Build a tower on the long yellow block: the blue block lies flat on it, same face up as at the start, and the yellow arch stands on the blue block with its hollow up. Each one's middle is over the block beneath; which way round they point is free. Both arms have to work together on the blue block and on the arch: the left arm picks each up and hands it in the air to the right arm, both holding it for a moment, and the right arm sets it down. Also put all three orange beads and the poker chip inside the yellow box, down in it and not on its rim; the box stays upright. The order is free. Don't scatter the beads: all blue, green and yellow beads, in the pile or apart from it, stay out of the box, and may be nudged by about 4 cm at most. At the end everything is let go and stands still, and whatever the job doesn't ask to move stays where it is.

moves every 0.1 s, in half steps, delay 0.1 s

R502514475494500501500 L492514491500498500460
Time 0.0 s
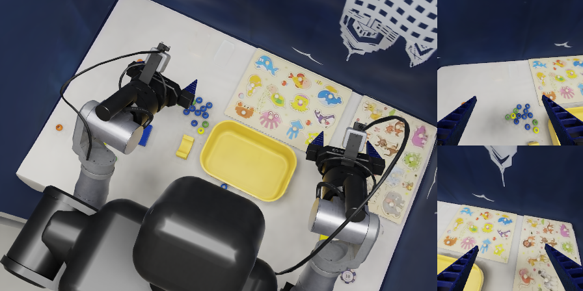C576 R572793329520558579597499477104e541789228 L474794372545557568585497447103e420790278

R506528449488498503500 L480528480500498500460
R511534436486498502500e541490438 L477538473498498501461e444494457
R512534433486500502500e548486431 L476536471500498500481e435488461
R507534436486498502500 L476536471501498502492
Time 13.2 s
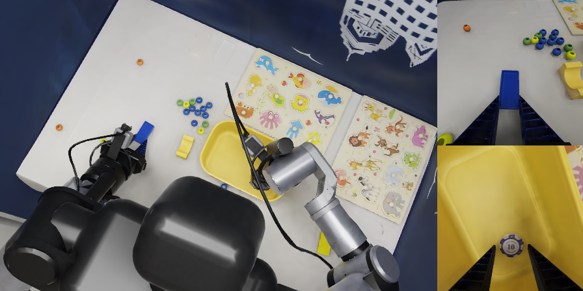C576 R529844319479595521573501568051e571770250 L446843344541558571587500451030e385770247

R500454500510490513500 L540448476500540500490
R499454498510490513500 L550454469500540500490
R498456495509490511500 L561460465501540497490
R497458493509490511500 L559466465502540499490
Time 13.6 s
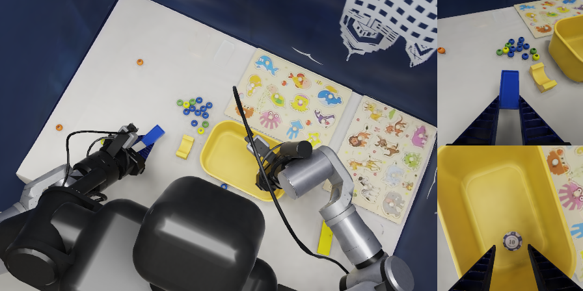C576 R528835319469592526568502574051e576767246 L454833339559558557570500428030e370758261

R498476495505494507500 L538480477500524500490
R497476493505494507500 L538478477500524500490
R490466487507492510500 L549472468499534498490
R496476491506494508500 L537476479501524497490
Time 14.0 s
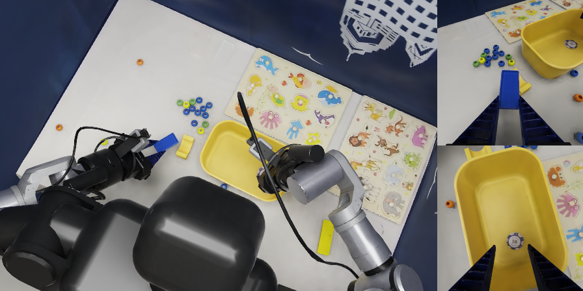C576 R527828318462588528563503578051e579765242 L463829333570558543553499415030e366752274

R493478488506494508500 L536478478500524500490
R489472481507492510500 L550474465500534500490
R493480488505494507500 L539476479502524499490
R492480486505494507500 L538480477500524500490
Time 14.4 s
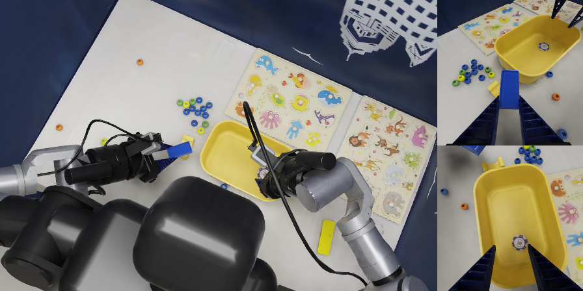C576 R525823315455584530559503581051e582764237 L472824328577557528535500406030e366746288

R484470479507492510500 L548474466500534500490
R490480482505494507500e501504478 L535476480502524499490
R490480482505494507500e500504476 L536478478500524500490
R483472477507492510500 L548474466500532500490
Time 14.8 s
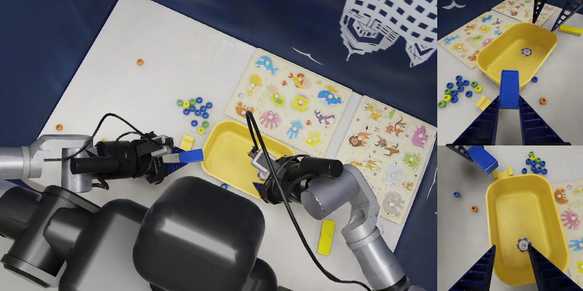C576 R523819312449581530554502584051e583763233 L479820322581558514517500402030e369740301

R491480484506494508500 L537476479502524499490
R491482484506494508500 L536478478500524500490
R486474478507492510500 L545474469500534500490
R490480482503494507500 L533478481502524499490
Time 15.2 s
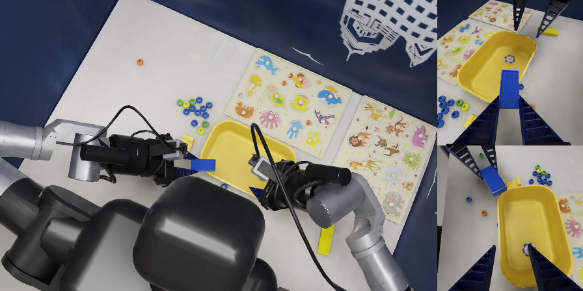C576 R520814308443576531550502587051e584763228 L488815316582557497497499400030e376734314

R492482486505494507500 L527484486503520501490
R491480484505494507500 L532484477500524500490
R490480482505494507500 L539478479502526499490
R493488490502496505500 L519490489501514502490
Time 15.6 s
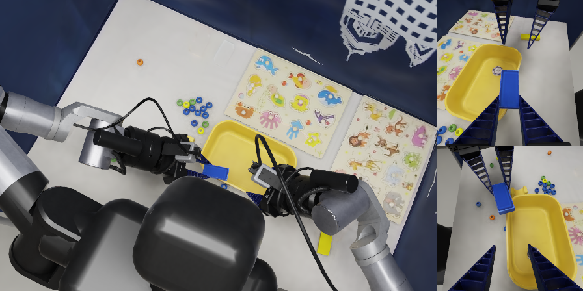C576 R518810305437572531545501589051e585762224 L494811312580557484480500402030e386727325

R496492491502498504500 L516490491500512500490
R496490491502498504500 L517492488500512500490
R496490491502498504500 L519490489500512500490
R497492493503498503500 L513492490500510500490
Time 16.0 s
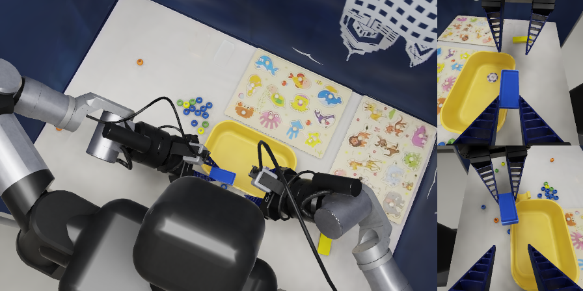C576 R516807303435569531543501590051e585761222 L498809310578557476471500404030e395721331

R498494495 L510494493500508500490
R498494495501498502500 L510494493500508500490
R498494495 L510494493500508500490
R498494495501498502500 L510496493500506500490
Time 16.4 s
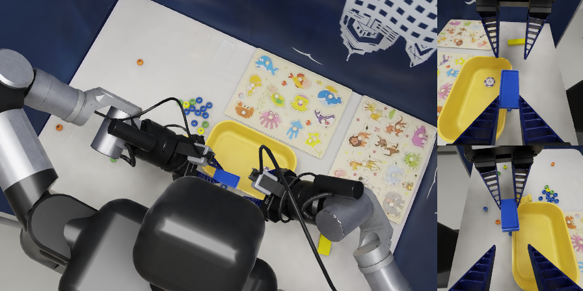C576 R516806302433568531542500591051e585761221 L500807308577557472465500406030e400718333

R498494495502498504500 L510496493500506500490
R498498496 L507496495
hold
hold
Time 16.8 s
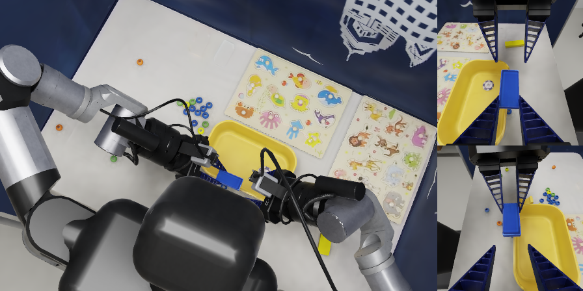C576 R515805301432567531541500591051e585761220 L502807307576557469462500407030e403716335

hold
R489504505
R478506510
R480502509
R484502507
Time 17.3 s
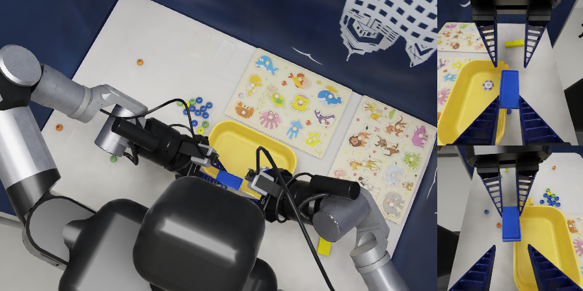C576 R513806303432566531541500591051e584762222 L502807307576557469462500407029e403716335

R485504506500498500500
R485504506
R490504507
R489504505
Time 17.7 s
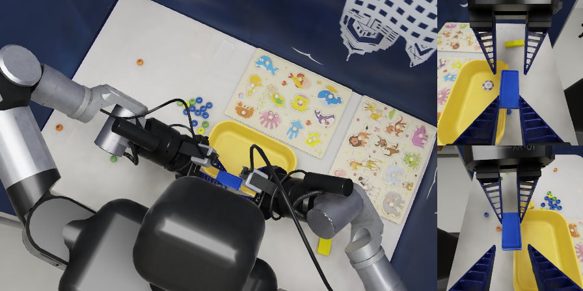C576 R510806304432566530540499592051e583764224 L502807307576557469462500407029e403716335

R489504505
R489504505
R491504504
R496502502497498499468
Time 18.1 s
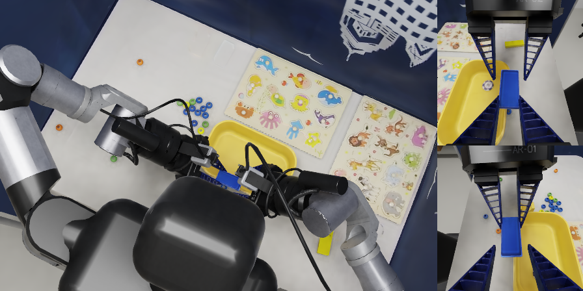C576 R508807305432566530540499592051e582765226 L502807307576557469462500407029e403716335

R500502500497498499468
R500500500500500500480
R498500501500500500490
R498500501500500500490
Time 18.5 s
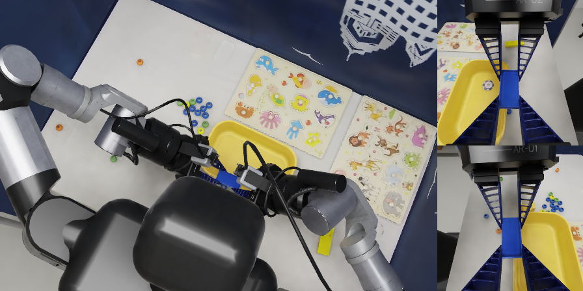C576 R507807305432567529539500592030e582765227 L502807307576557469462500407029e403716335

R500500500500500500491
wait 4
L500500500500500500520
L500500500500500500520
L500500500500500500514
hold
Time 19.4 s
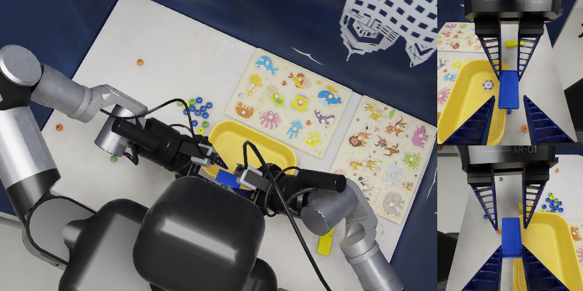C576 R507807305432567530539500592030e582765227 L502807307576557469462500407047e403716335

hold
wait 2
R511502495500510500490 L485500506
R524502490500520500490 L471498513
R537502484500530500490 L457508527501498502532
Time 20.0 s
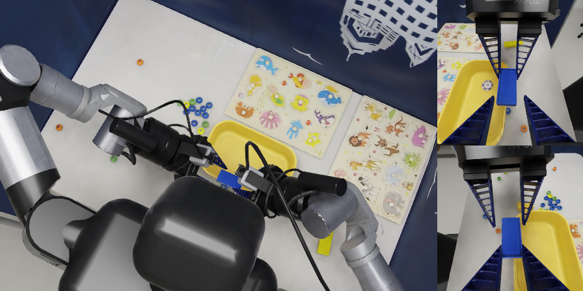C576 R509807305433567533544500590030e582764224 L500806307576557468462500408048e402715334

R544504481500534500490 L454516533500498500532
R544510476500534500490 L458526538500498500519
R546514475500536500490 L462536538
R544520472500536500490 L465540539
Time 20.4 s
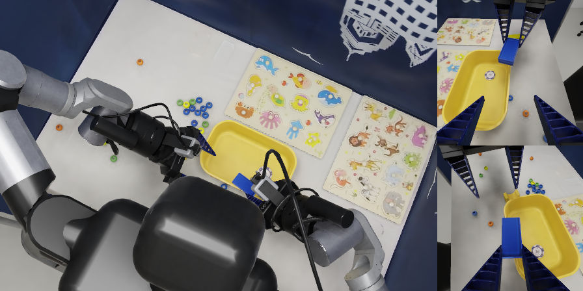C576 R518809301443567548565500576030e581762208 L492809313576557468462500408079e397716332

R546524471500536500490 L467542539
R548524470501536502490 L468544536e484536494
R550524469501536502490 L468542536e483538490
R554528468498538501490 L470538541
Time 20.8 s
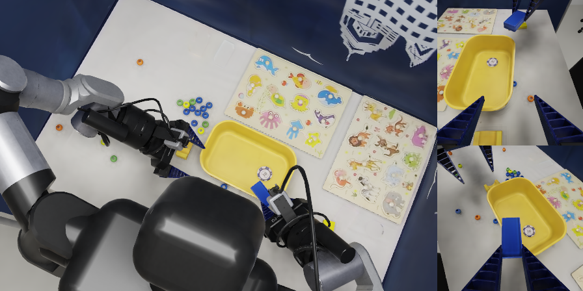C576 R528814295458567562582500557030e575760191 L485818319576557468462499408079e395721331

R557530466498538501490e433492427 L470538541
R534518478500522500490 L483524525
R536518478500520500490 L484522524e490526491
R550524474502526499490 L482526528e489534490
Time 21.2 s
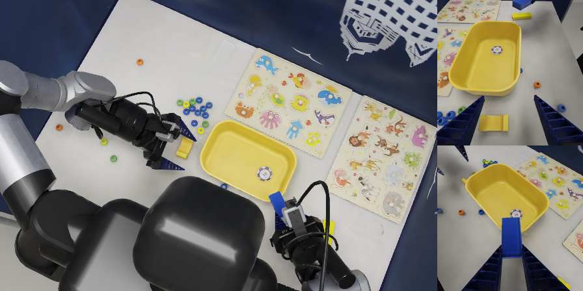C576 R537819290472567569592500538030e564758179 L480824325576557468462499408079e394726330

R543526474498524501490 L482524528
R543524474498522501490 L484522524
R555524471502524499490 L483524525
R557530466499524498490 L480526529
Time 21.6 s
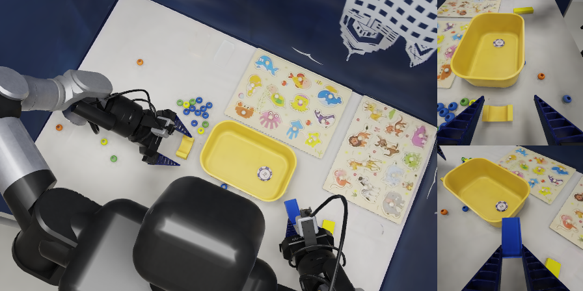C576 R546823285483566573598500522030e557755172 L477829330576557468462499408079e393732329

R555532467497520499490 L482526528
R556532469500518500490 L481526526e499530492
R555534467499516498490 L481524526e496530491
R536522478497512499490 L488514518
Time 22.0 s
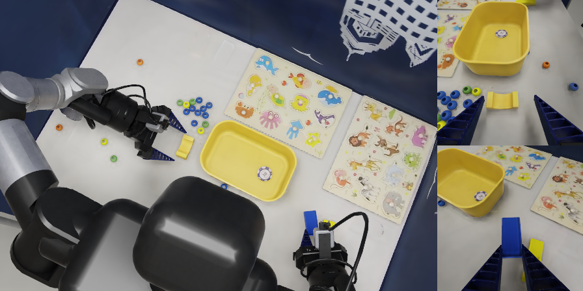C576 R557829278494566575600500508030e553752168 L473834334576557468462499408079e394736329

R528518483500508500490 L491512515
R527520486500508500490 L491512515
R525524482498506501490 L489512516
R518516490500506500490 L493508514
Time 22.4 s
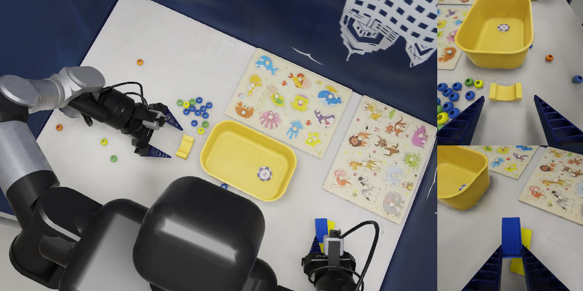C576 R563833275499567575600500501030e552751167 L471837337576557468462499407079e395740328

R516514491 L496508511
R510512493500504500490 L497506508
R510510493 L496504506
R509508496 L497504508
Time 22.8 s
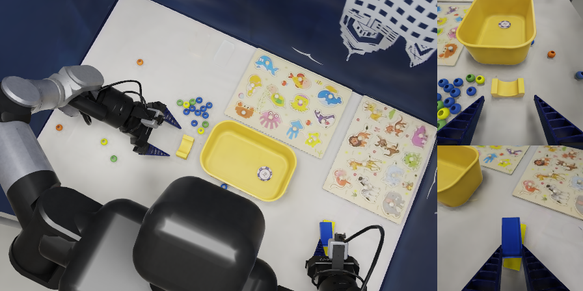C576 R566836273501567574600500498030e553751167 L470839338576557469462499407079e396741328

R509508496500502500490 L497504508
R509508496 L497504508
R508506499502502499490 L497502508
R504502500e494504501 L500500504
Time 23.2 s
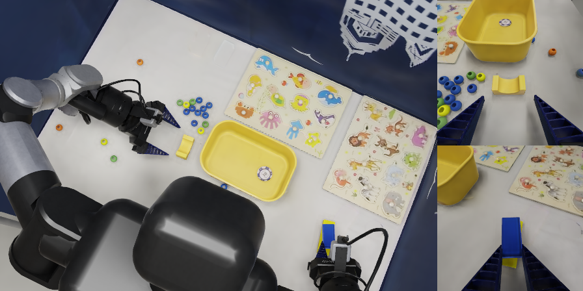C576 R568838272502567574600500497030e553750168 L469839339576557469462499407079e396742328

hold
hold
hold
hold
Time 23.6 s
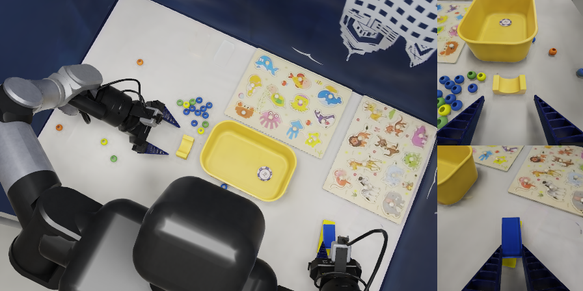C576 R568838272502567575600500497030e553751168 L469839339576557469462499407079e396743328

hold
R500510500 L508512499
R500518500 L515520494
R497516499 L513516494
R498512501 L510512498
R498512501 L510514498
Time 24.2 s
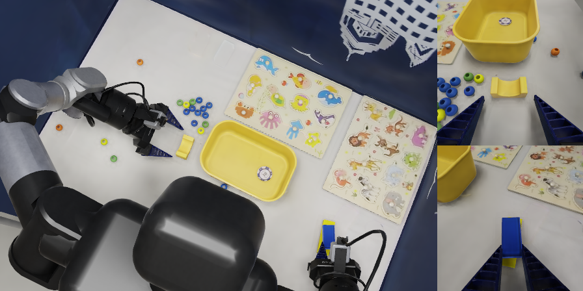C576 R568840272503567575600500497029e553752168 L471842338576557469462499407079e398745328

R500512500 L511514495
R498510501 L507510497500502500500
R498508501 L508508499
R498508501 L507510497
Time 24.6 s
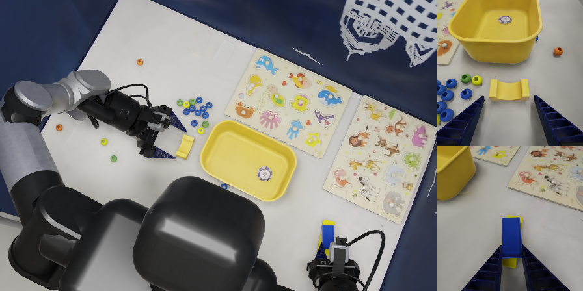C576 R568842272503567575600500497029e553753169 L473844337576557468462499408079e400747328

R500510500 L507510497
R500508500 L505508498
R500504500498500501518 L503504501501500502470
R498502501500500500517 L500502500501500502470
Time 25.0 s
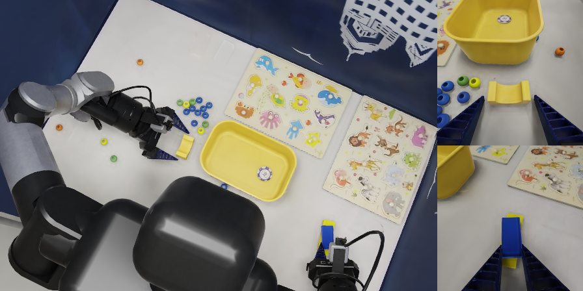C576 R568844271503567574600500497031e553754169 L475846337576557468462499408073e401748328

R499500503500500500513 L499500498500500500482
L497502499500500500491
L496502502500500500491
L498500501500500500491
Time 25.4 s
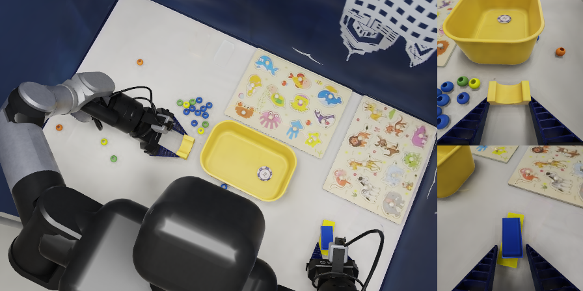C576 R568844271502567574600500497046e553754169 L475846337576557468462500408060e401748328

L500500500
hold
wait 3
R498472495500500500533 L500482500
R493446488500500500533 L500462500
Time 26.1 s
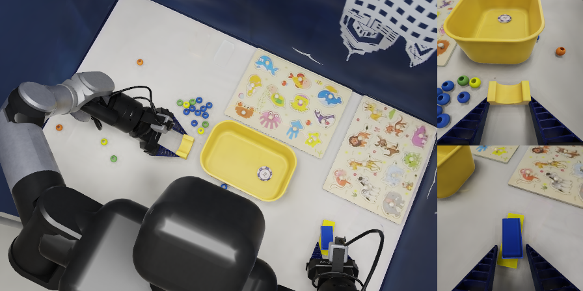C576 R568843272502567574600500497052e553753169 L475846337576557468462499408060e400747328

R462438508502488499520 L500442500
R433442532502474499500 L500434496
R430450539503470501500 L502436495500504500490
R437460536501472502500 L504444494
